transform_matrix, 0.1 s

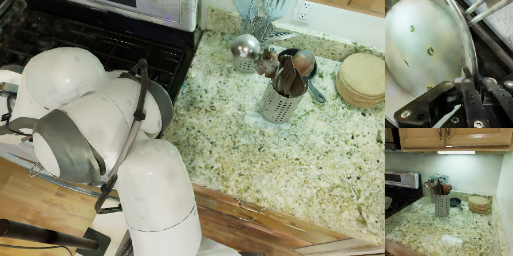R 319 516 70, 31 -35 -88, -64 61 -47, 9. Camera 43 -2 964, 39 16 -91, 39 -92 0
matrix: -0.705 -0.636 0.314 0.319 -0.709 0.614 -0.346 0.516 0.027 -0.467 -0.884 0.070; gripper: 0.009

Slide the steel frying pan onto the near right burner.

matrix: -0.717 -0.611 0.336 0.321 -0.698 0.626 -0.348 0.508 0.002 -0.484 -0.875 0.078; gripper: 0.000
